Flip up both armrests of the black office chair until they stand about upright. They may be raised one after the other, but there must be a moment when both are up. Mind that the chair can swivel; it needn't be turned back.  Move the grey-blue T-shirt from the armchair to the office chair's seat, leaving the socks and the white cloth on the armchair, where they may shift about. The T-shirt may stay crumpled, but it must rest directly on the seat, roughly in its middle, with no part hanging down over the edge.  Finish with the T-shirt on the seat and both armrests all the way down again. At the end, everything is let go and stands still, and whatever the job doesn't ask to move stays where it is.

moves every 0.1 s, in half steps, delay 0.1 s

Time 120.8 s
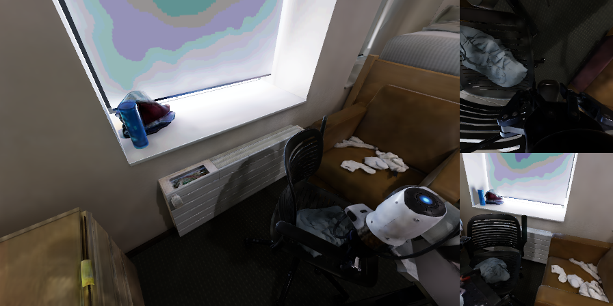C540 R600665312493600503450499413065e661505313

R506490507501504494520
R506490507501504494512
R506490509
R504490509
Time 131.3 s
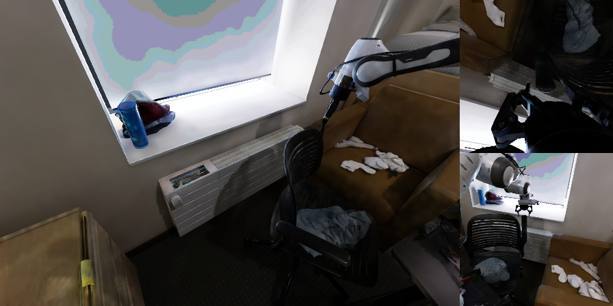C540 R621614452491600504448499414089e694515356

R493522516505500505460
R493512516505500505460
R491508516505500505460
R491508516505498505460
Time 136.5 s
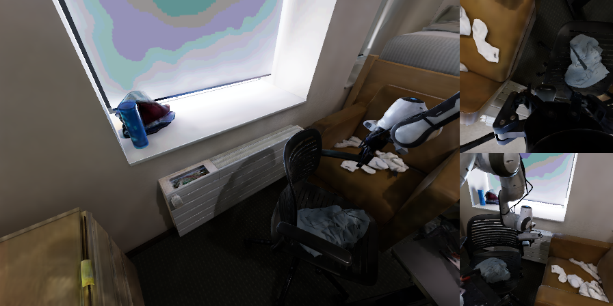C540 R668657423492600505449500414089e709506355

R506486501
R505486503
R502490501
R502494500
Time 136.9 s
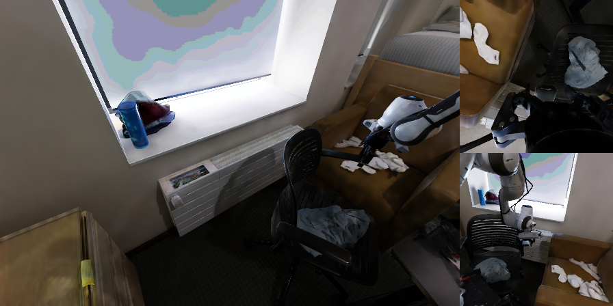C540 R669656424494600503449500414088e709505354

hold
hold
R499504496
R499504496
R500504498
R500504498
R500504498
R500504498
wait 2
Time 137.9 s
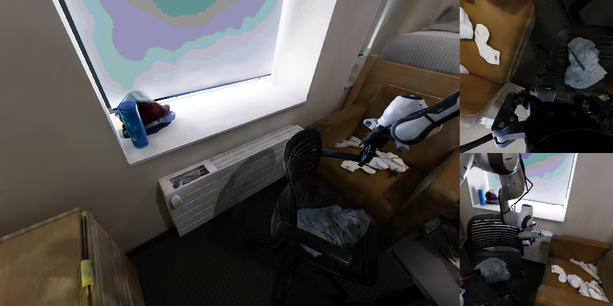C540 R669655423494600503449500414088e709504354

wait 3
R501476506
R505450511
R505402511
R508362506
R527338492
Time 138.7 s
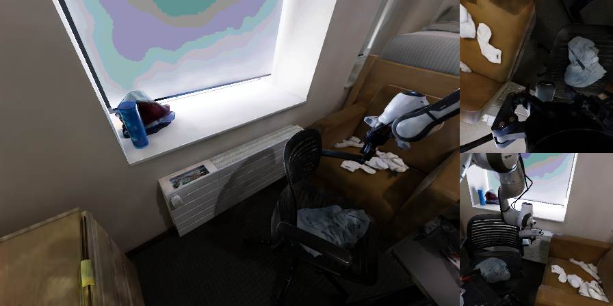C540 R668650425494600504449501414088e710501352

R547332471
R570342449
R587354434
R570398440
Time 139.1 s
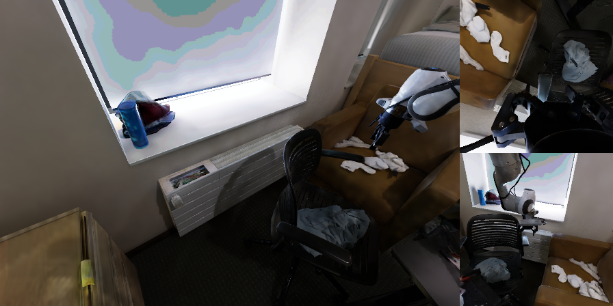C540 R673628425495600505448501415088e714489341

R546438452
R521470466
R505488476
R501494485
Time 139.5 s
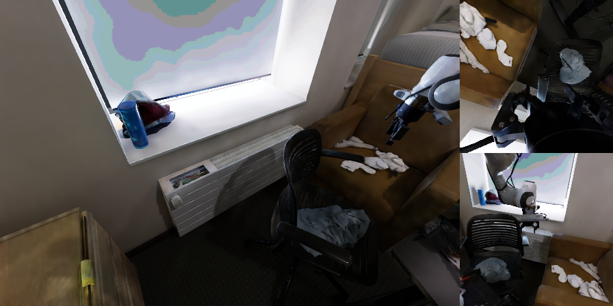C540 R680619419496600504448501415088e717482330

R503492493
R506490499
R504492499
R502494500
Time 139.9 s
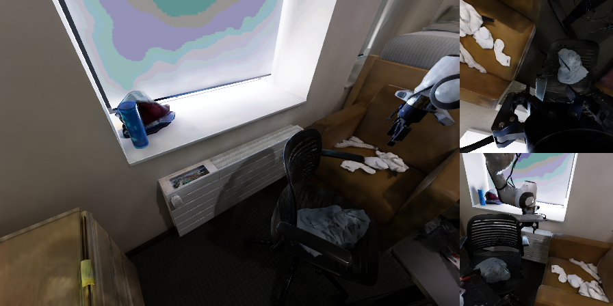C540 R681618418494600503449500414088e718481330

hold
hold
hold
hold
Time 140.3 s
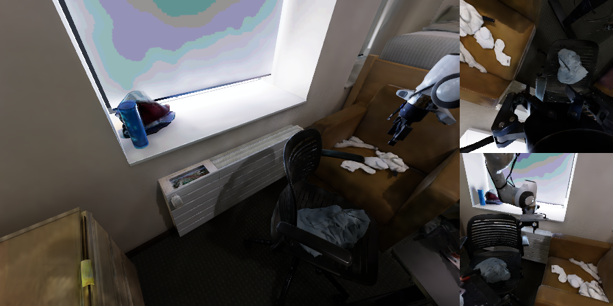C540 R681618418494600503449500414088e718481329

hold
hold
hold
hold
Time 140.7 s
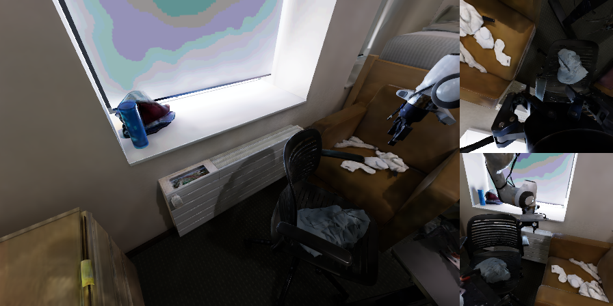C540 R681618418494600503449500414088e718481329

hold
hold
hold
hold
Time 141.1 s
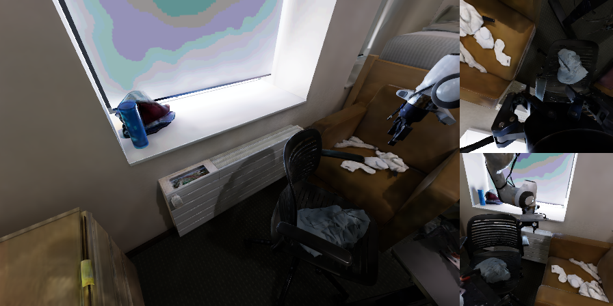C540 R681618418494600503449500414088e718481329

hold
hold
hold
